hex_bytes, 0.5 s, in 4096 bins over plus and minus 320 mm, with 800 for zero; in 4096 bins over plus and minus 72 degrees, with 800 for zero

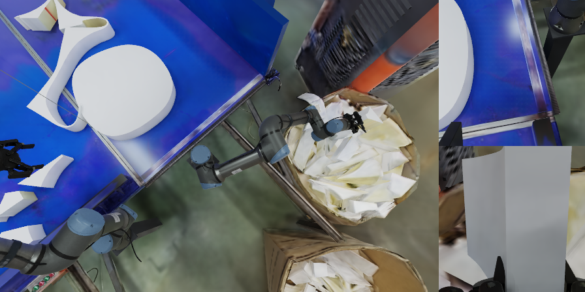R 891 1354 513, 79 54 29, 34 0 -94, 34. L -689 824 176, 47 83 31, 54 1 -84, 88. Camera 1481, 0 97 25, 100 0 0

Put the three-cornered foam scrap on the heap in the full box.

8677FE7068017F5802016800800800800800800005
